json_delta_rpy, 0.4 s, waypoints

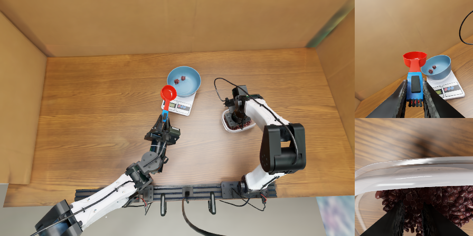R 306 -239 35, 0 -1 -100, 27 -96 1, 20. L 267 80 251, 98 -19 0, -17 -84 -51, 20. Camera 31 26 908, 34 0 -94, -4 -100 -2

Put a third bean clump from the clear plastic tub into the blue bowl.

{"right": {"position": {"x": 2.0, "y": 0.1, "z": 16.4}, "rotation": {"roll": 0.1, "pitch": 0.8, "yaw": 0.0}, "grip": 0.11}, "left": {"position": {"x": 0.0, "y": -0.2, "z": 0.0}, "rotation": {"roll": 0.0, "pitch": -0.1, "yaw": 0.0}, "grip": 0.09}}
